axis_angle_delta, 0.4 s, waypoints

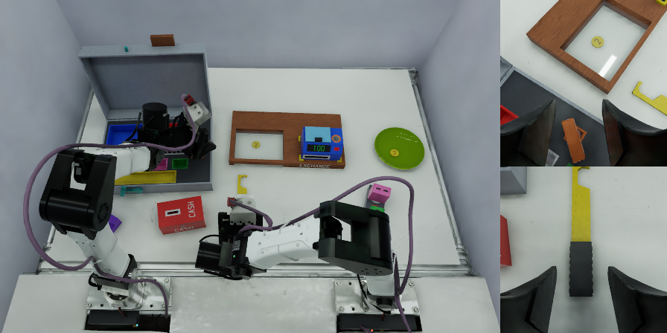R 169 31 60, 86 0 -51, 0 -100 0, 55. L 405 131 115, 52 -74 -42, -82 -57 0, 50. Camera -166 6 976, 49 0 -87, 1 -100 0

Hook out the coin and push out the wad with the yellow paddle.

right position: 2.3 0.2 -3.9; rotation: -0.73 -0.68 0.06 0.7; gripper: 5.6
left position: 0.0 0.0 0.0; rotation: 0.15 0.78 0.61 0.1; gripper: 5.0
